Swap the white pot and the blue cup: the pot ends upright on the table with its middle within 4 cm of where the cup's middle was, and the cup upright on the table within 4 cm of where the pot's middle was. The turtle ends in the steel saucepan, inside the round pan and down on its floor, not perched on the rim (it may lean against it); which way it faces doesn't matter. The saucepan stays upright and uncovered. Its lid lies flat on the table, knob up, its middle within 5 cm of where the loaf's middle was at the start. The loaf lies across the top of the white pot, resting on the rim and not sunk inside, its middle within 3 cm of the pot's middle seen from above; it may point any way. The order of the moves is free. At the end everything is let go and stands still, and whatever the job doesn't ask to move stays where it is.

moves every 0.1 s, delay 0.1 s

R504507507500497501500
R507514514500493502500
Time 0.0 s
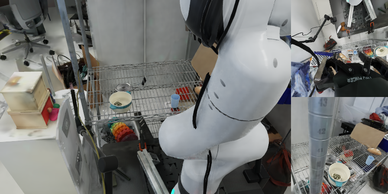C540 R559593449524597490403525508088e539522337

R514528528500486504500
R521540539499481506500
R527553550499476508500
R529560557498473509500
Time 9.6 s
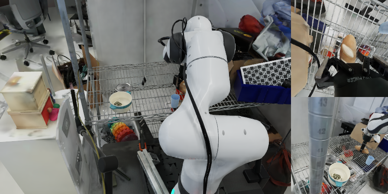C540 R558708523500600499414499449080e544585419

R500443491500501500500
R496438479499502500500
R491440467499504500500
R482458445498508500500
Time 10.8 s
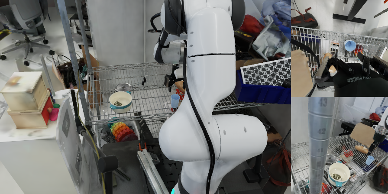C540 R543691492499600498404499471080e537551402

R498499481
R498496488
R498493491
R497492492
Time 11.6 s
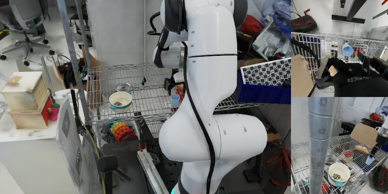C540 R542691487499600500404499473080e536548400

R500500498
R501502500
R501502502
R501502502
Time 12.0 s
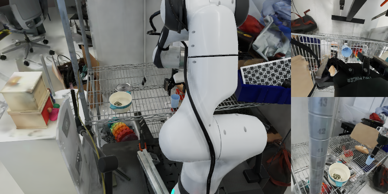C540 R542690485499600500404499473080e536547399

R500502503
R500502503
R500502503
R500502503
R500502503
R500502503
R500511504
R499520505
R498529506
R497534507
R497532506
R497527506
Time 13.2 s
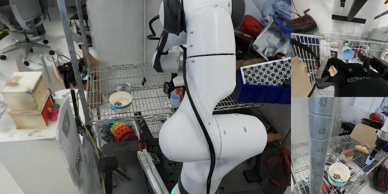C540 R542697486500600500404500473080e536551402

R497517505
R496509505
R496503504500500502460
R496500503500500502460
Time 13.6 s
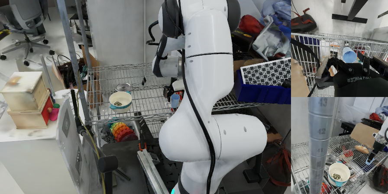C540 R542703486501600500404501472079e535555405

R496500502500501502460
R497501500500501502460
R498501499500500501460
R499501499500500501460
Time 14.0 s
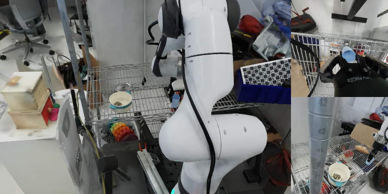C540 R541703487500600500404500473048e535555405

R500492495500500501460
R500483492500500501460
R496476494
R493470497
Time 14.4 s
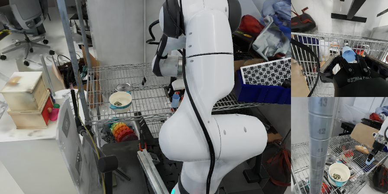C540 R541702487499600501404500473048e536554405

R480474505
R469480513
R454487527
R443493539498501498490
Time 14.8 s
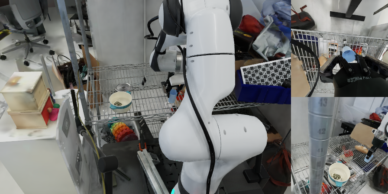C540 R536696491498600502404498473048e535553404

R437498549498501498490
R436503555498501497490
R446506551498500497490
R456508547498500496490
